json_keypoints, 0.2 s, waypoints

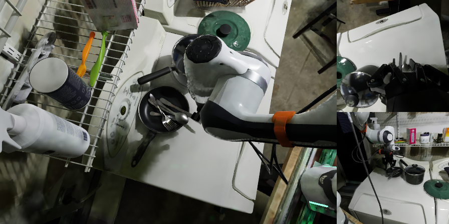R 503 5 163, -22 1 -98, 6 100 0, 49. Camera 522 235 843, 13 -23 -96, -87 -50 0
{"arm": {"points": [529.4, 3.8, 279.6, 500.9, -29.8, 162.7, 505.3, 39.6, 162.4]}}

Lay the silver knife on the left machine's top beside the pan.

{"arm": {"points": [543.0, 11.7, 262.7, 514.3, -21.3, 145.6, 519.5, 48.5, 145.6]}}
